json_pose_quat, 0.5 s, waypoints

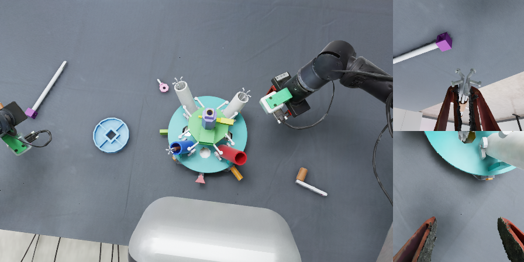R 484 -149 152, -15 34 -93, 81 58 8, 53. L 382 538 145, 34 31 -89, -67 74 1, 8. Camera 159 23 1027, 26 3 -96, 10 -99 0
{"right": {"position": [0.484, -0.149, 0.152], "rotation": [0.146, -0.445, -0.876, -0.117], "gripper": 0.053}, "left": {"position": [0.382, 0.538, 0.145], "rotation": [0.219, -0.351, 0.906, 0.088], "gripper": 0.008}}

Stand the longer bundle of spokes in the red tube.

{"right": {"position": [0.506, -0.120, 0.148], "rotation": [0.188, -0.414, -0.885, -0.102], "gripper": 0.054}, "left": {"position": [0.381, 0.538, 0.145], "gripper": 0.000}}
